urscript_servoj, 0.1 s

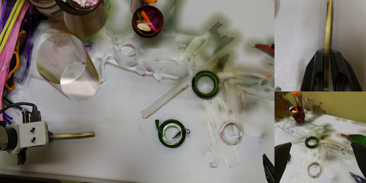R joints 14 -15 -72 -41 23 49 79, 164 -277 221, 89 35 -29, 36 -93 -3, 82. L joints -3 57 -3 8 -3 -6 -71, 186 207 23, 7 -60 -80, -99 -14 2, 8. Camera 166 15 864, 16 -2 -99, 2 -100 2
servoj([0.2392, -0.2705, -1.2550, -0.7118, 0.4100, 0.8484, 1.3716]) # right
rq_move(0) # right
servoj([-0.0470, 1.0016, -0.0587, 0.1404, -0.0466, -0.1036, -1.2307]) # left
rq_move(232) # left

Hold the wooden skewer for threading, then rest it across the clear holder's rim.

servoj([0.0122, 1.0481, 0.0124, -0.1695, -0.1423, 0.1480, -1.2313]) # left
rq_move(255) # left
